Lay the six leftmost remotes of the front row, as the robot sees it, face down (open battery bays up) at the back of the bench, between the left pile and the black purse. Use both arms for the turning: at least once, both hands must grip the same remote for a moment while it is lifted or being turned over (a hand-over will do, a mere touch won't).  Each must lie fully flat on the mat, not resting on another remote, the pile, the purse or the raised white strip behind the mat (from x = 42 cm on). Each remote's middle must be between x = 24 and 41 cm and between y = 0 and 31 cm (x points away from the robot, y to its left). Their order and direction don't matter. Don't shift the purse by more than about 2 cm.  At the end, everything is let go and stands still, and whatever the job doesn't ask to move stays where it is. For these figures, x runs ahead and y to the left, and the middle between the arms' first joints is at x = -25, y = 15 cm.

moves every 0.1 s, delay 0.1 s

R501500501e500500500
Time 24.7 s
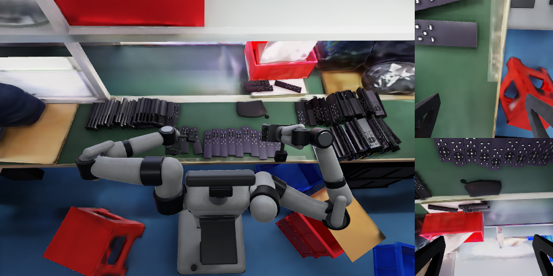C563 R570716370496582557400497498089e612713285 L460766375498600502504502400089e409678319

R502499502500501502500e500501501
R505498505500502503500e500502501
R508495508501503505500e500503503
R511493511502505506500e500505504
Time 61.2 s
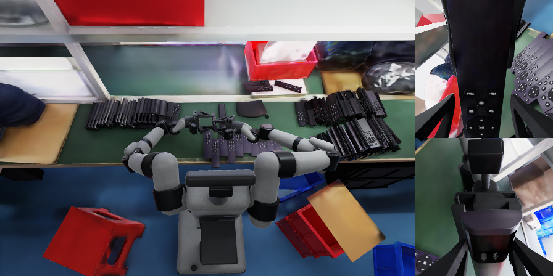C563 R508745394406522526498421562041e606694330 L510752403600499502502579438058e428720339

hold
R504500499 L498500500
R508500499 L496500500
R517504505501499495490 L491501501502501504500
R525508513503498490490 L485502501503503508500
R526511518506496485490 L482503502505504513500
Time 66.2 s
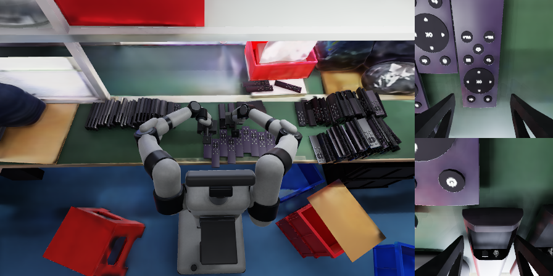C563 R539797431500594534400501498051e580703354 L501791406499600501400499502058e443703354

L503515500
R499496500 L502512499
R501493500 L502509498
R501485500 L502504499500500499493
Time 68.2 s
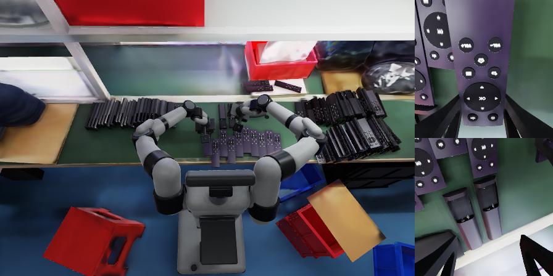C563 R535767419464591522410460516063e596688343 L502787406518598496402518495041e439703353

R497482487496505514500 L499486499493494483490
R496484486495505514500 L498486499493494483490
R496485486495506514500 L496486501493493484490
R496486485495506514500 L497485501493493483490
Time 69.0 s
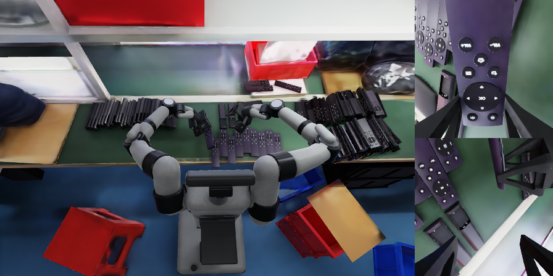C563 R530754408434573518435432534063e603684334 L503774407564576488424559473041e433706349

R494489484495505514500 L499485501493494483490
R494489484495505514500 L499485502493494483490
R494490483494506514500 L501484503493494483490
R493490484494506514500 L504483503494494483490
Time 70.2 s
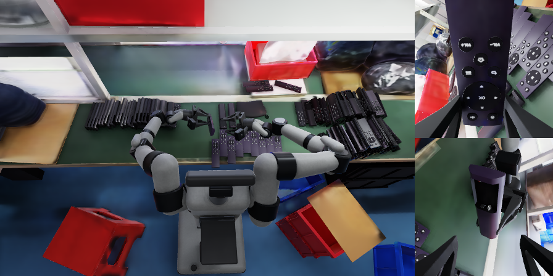C563 R521744392410537520479419554063e608684325 L506760411597524495477581446041e436717348

R496499499498503505500 L505497500498498494490
R496499501498503506500 L506496501498498493490
R494500499497503506500 L507496500497498491490
R494500499497503506500 L507496500497498492490e506515496
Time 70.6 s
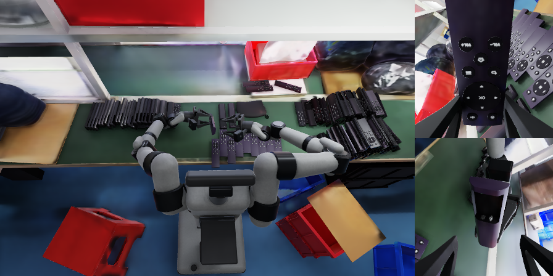C563 R519744391408531523487419557063e608686325 L508760411599514498488580442041e438721347

R494499499497502505500 L506496501498498493490e504514495
R494500500497502507500 L506498499498498492490
R494500501497503509500 L506498499497497490490
R496501501497502506500 L504497499498499493490
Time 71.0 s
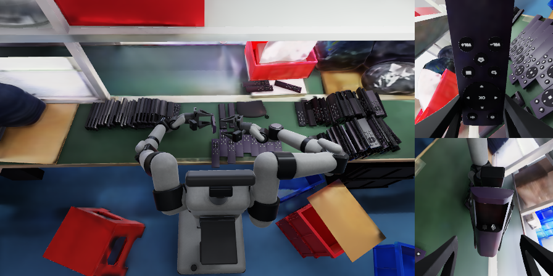C563 R516743391406523524496420560063e608688326 L510759411600503501499579439041e440725346

R501501501498501502500 L502498500499500497490
R502500501 L501497501
R502500502 L501495501
R502500502 L501496501
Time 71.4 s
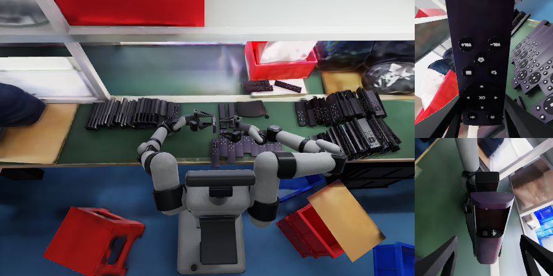C563 R516744391406522524498421561063e608690326 L510759411600500502502578437041e441726346

R502500502 L501496501
L501497501
hold
hold
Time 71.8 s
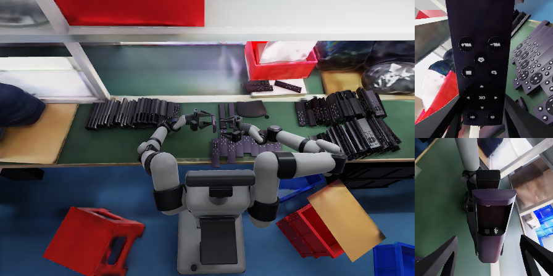C563 R516744391406522525498421562063e608690327 L510759411600500502501578438041e441726346

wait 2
R491501502
R482501505
R479501506
R480501504
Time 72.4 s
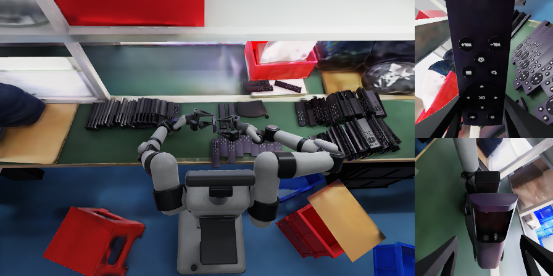C563 R512744392405521525499421562063e607691328 L510758411600500502501578438041e441726346

R486501503 Le497506495
R491500502 Le497506495
R496500501500501499469 L500502498
R498501501500501499469 L500504498
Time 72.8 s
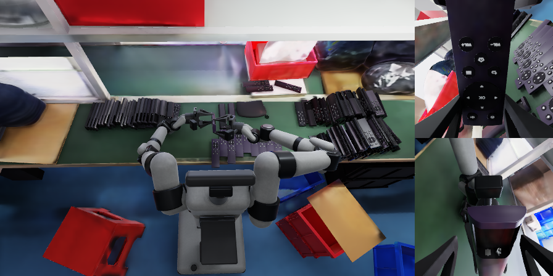C563 R508745393406522525499421562051e606693330 L510758411600500501501579438041e441727345

R498499500500500500481
R498499500501500500492
R498499499500500500492
R498499499500500500492
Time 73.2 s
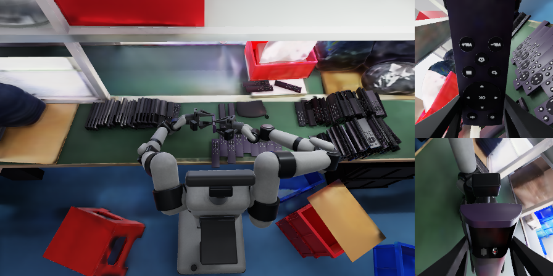C563 R508745394406522526499421562041e606693330 L510758411600500502501579438041e441727345

R498499500
R499498500
L500500500500500500518
L500500500500500500518
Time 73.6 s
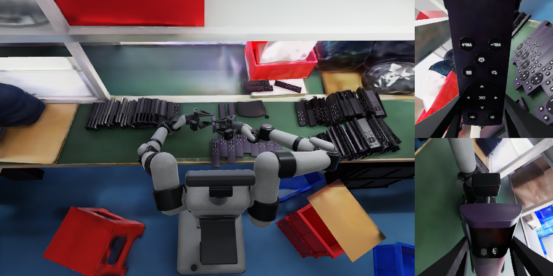C563 R508745394406522526499421562041e606693330 L510758412600499502502579438044e441728345

L500500499500500500514
hold
hold
hold
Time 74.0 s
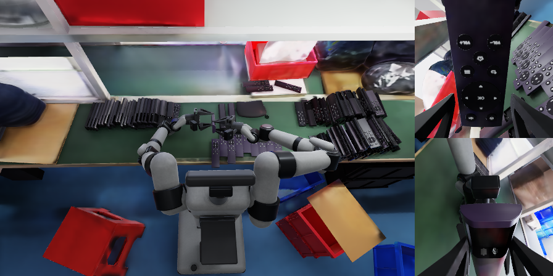C563 R508744393406522525499421562041e606693330 L510758411600499502502579438058e441728345

hold
R504501500 L493498499500500500506
R507500500 L485497498500500500506
R509503505501499497490 L475493491500498502500
R510508510502498494490 L470489486501497503500
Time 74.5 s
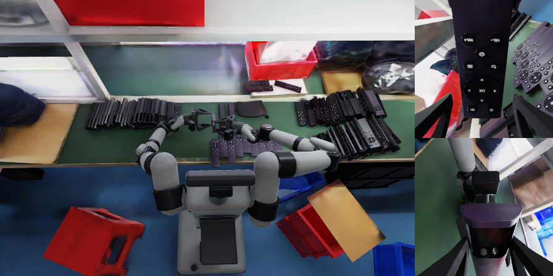C563 R509745393406522525498422562041e606693330 L506757410600499503502578438063e436726342

R510509515503497491490 L465488484501496504500
R504504509503497494490 L476497490499497503500
R501505508504496493490 L480496485499497504500e472491477
R501510510504495490490 L480489480499495503500e466484471
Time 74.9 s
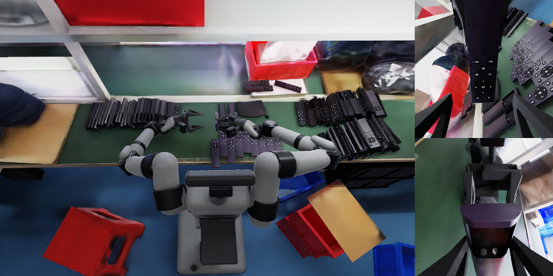C563 R512747398408530524490420560041e605692331 L497753405600503506501579439063e423720335

R502511515505495488490 L471486477500494505500
R500505511504497492490 L475495488499495505500
R500507510504497491490 L481492485500496504500
R501511511504496488490 L482488480499495503500
